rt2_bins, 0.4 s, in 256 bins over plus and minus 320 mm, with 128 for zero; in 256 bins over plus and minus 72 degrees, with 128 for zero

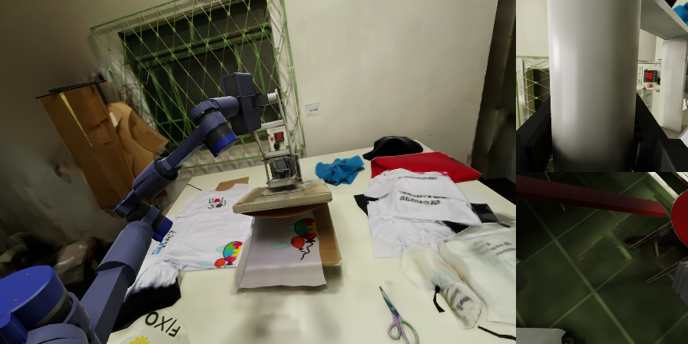R 490 -414 -101, 61 1 -80, 0 -100 -1, 82. L 647 612 651, 90 40 -17, -14 -11 -99, 30. Base. Head 48 31. Camera 149 40 776, 54 73 -42, 71 -66 -22

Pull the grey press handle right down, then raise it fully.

0 128 128 128 128 128 128 0 151 148 153 115 144 127 175 128 128 128 128 128
